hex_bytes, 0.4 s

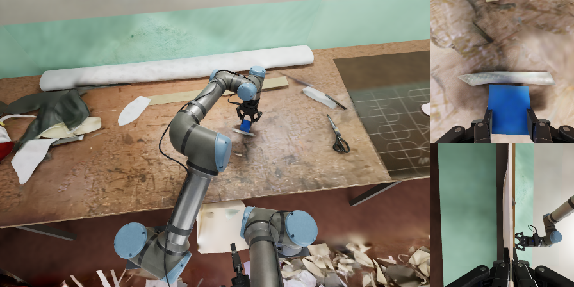R 56 1069 110, -20 -2 98, 0 -100 -2, 4. L 153 1010 730, -11 95 -28, -93 0 36, 44. Camera 1039, -2 86 51, 100 2 0

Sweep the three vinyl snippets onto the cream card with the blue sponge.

800800800800800800FFF95176B86A6847EFCE4F56
